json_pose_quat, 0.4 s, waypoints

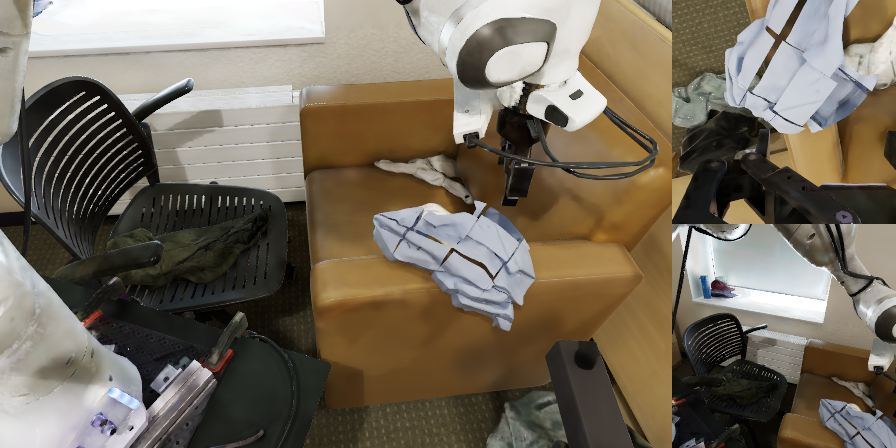R 487 -493 133, 6 -7 -100, 99 16 4, 88. Camera -106 -394 642, 63 21 -75, 31 -95 -1
{"arm": {"position": [0.487, -0.493, 0.133], "rotation": [0.044, 0.650, 0.759, -0.009], "gripper": 0.088}}

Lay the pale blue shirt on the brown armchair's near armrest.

{"arm": {"position": [0.488, -0.494, 0.131], "rotation": [0.045, 0.648, 0.760, -0.009]}}
